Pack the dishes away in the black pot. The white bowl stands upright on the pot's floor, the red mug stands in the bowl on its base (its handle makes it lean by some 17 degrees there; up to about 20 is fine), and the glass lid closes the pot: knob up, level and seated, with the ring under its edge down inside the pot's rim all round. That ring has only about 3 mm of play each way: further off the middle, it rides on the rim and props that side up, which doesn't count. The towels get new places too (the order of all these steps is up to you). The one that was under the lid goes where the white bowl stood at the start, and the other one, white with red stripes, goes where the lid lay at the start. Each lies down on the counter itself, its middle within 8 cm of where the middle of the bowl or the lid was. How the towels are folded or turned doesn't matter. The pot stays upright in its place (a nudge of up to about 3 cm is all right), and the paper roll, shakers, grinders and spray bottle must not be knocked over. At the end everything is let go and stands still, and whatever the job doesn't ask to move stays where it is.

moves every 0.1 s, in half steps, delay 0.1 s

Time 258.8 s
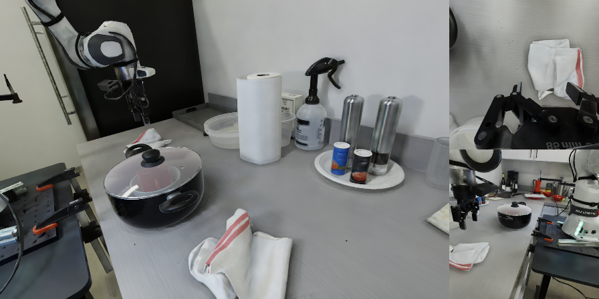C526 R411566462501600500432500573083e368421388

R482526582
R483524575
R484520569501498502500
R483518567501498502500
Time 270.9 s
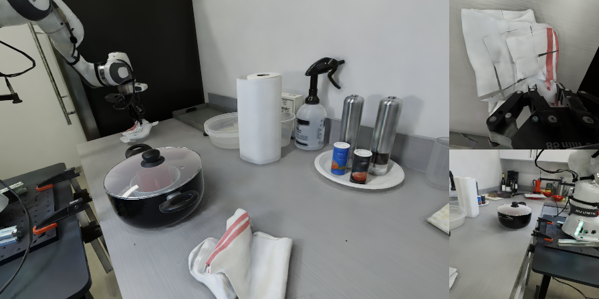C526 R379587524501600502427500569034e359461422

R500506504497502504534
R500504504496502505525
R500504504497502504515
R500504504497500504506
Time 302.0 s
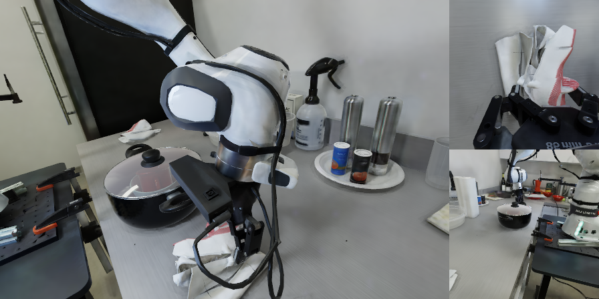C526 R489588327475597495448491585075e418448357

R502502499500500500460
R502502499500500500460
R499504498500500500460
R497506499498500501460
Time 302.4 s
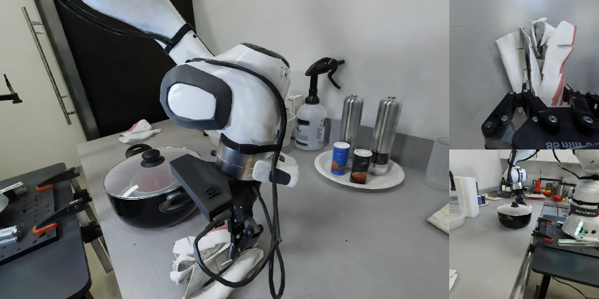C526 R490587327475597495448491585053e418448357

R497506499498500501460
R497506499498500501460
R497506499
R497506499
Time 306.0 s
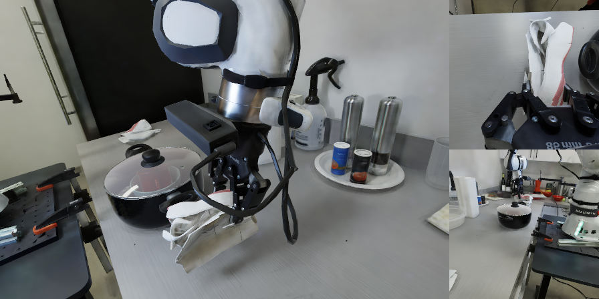C526 R492566326474596495448491585053e410437356

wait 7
R504458500
R504416500
R501376502
R492348506
R476342524
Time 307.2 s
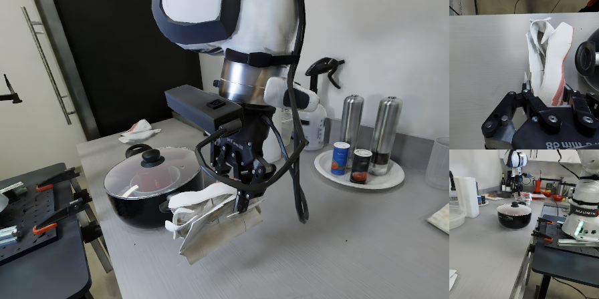C526 R495554325476597494447492584053e407433355

R463348542
R447380562
R436412576
R429440576
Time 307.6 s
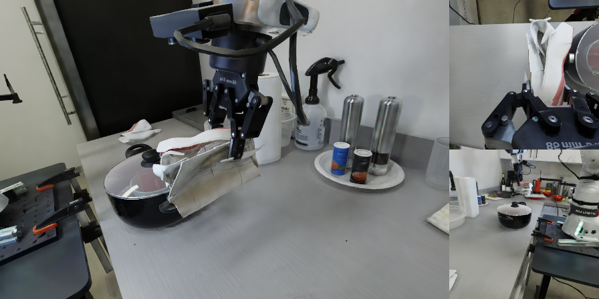C526 R493534332477597494447492584053e398425354

R421464577
R417476579
R416482578
R417484582
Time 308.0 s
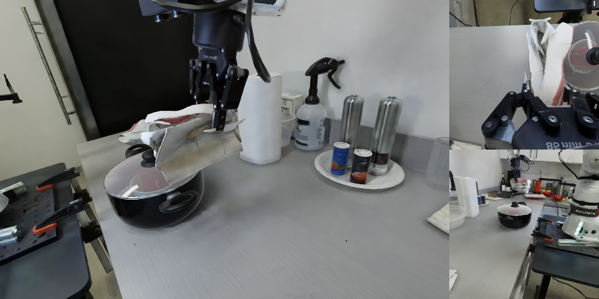C526 R486530343476597494447492585053e391420355

R417486584
R421486582
R421488582
R421488582
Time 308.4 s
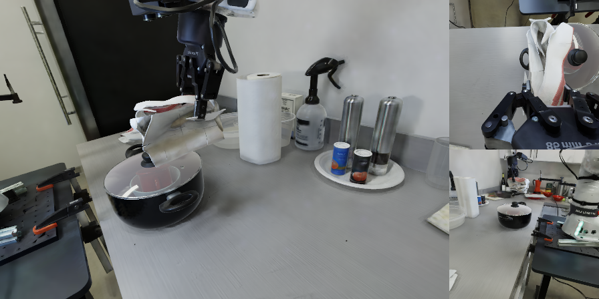C526 R478528355474596494447491585053e384416355

R424490578
R425492580
R425494580
R428496578
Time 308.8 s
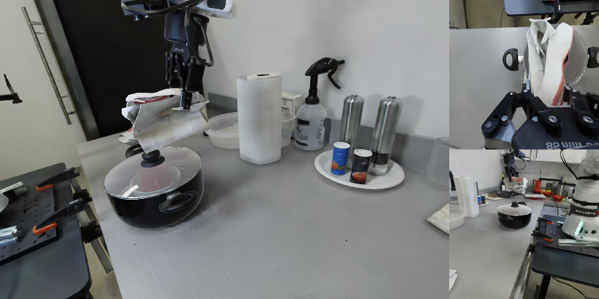C526 R470527367474596494448491585053e378413355

R428498578
R428500578
R431500575
R429502576501500497490
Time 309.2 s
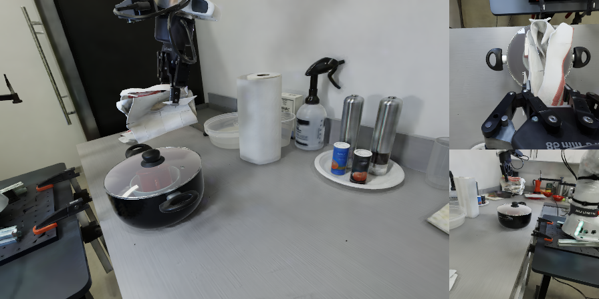C526 R462527380474596494447491585053e374411355

R429502576
R430504573501498497490
R431506575
R429508576498498496490
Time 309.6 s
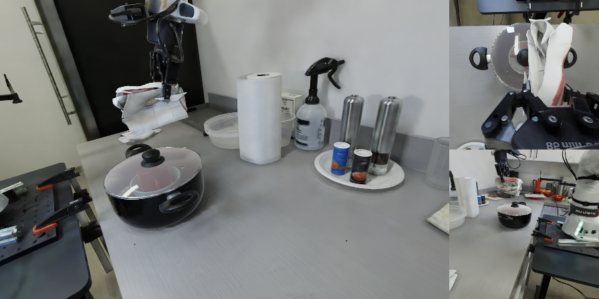C526 R454527391475597493446492584053e370410355

R432508574
R431510575498498496490
R432512574
R435512570499500498490
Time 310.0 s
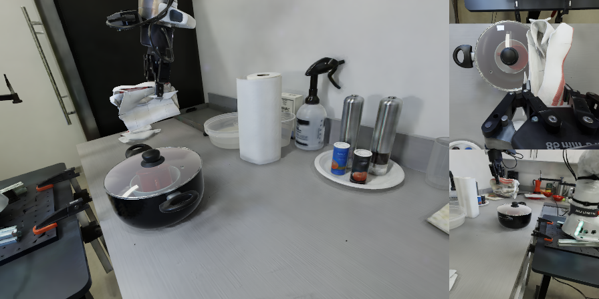C526 R447528404476597491444494582053e368410356

R433512571499500498490
R434514573499500498490
R436514572499500498490
R435516575499500498490
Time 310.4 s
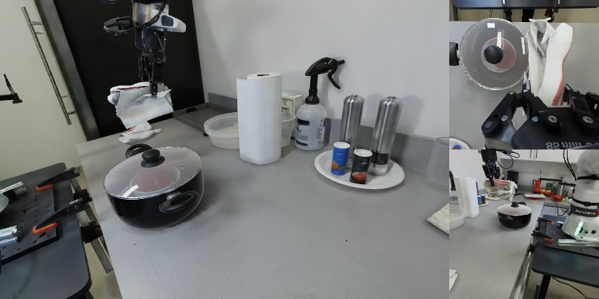C526 R439529415478597489442496581053e367410359

R434520577497500499490
R437522574
R440530574498500501490
R443538577498500501490
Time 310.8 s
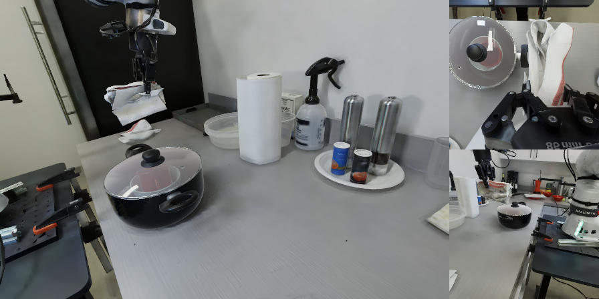C526 R431530426480597488440498580053e366410361

R447540575498500501490
R450554573
R456566571499502503490
R461572563
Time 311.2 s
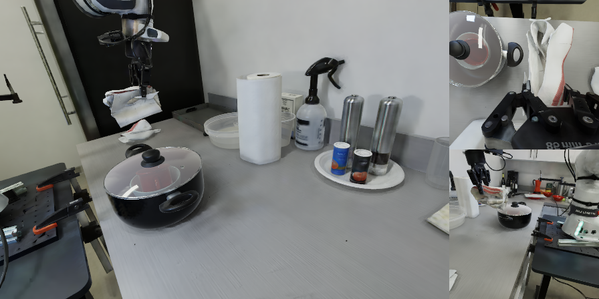C526 R424536436482597486438500578053e367412367

R471584552
R477594542500504504490
R482596534500504504490
R484600526500506504490
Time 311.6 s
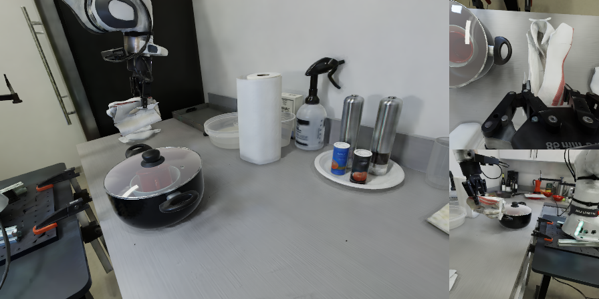C526 R421548441483597486437500577053e371415374

R486604521500506504490
R489600517500506504490
R487602518500506504490
R484602522500506504490
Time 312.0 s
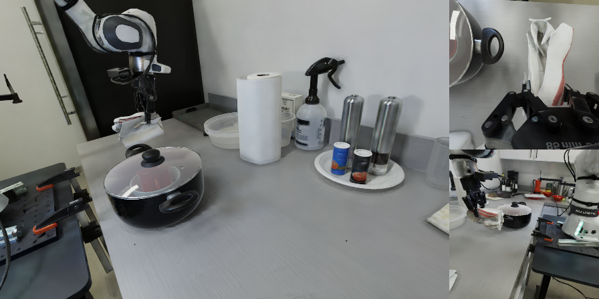C526 R420562443482597486437500578053e375420381

R483598524500506504490
R474592536
R468582546
R463570551
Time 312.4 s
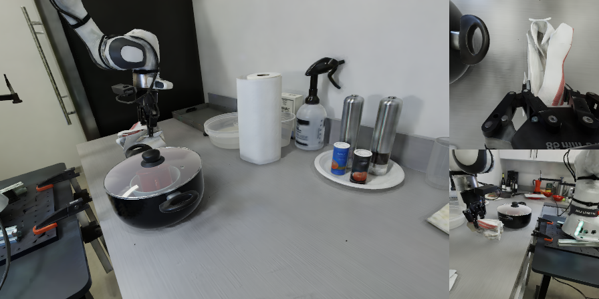C526 R417574446481597486437499578053e379426388

R469554544
R470542538
R476532533498506501490
R479526529498506501490
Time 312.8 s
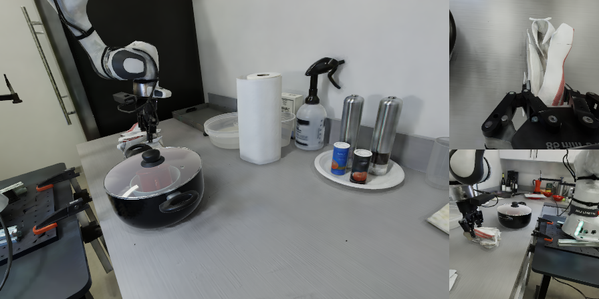C526 R413580452481597486437499577053e380430393

R482522521498506501490
R482522518498506501490
R483520516499506503490
R483522516499506503490
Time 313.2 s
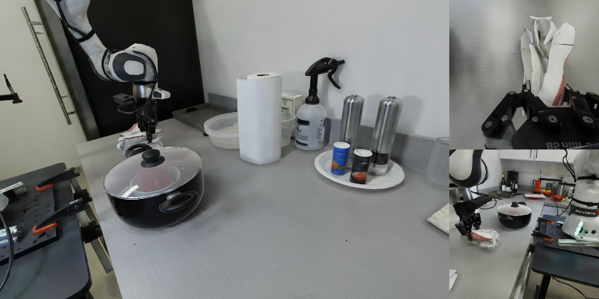C526 R412582455482597486437500577053e380432395

R483522516499506503490
R482522516498506501490
R482520514498506501490
R483518511498506501490
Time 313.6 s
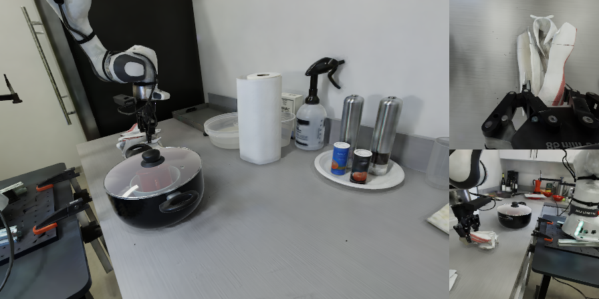C526 R410583457481597486437499577053e380433396

R488516506498506501490
R490514503501506502490
R492514502501506502490
R491512500499506503490
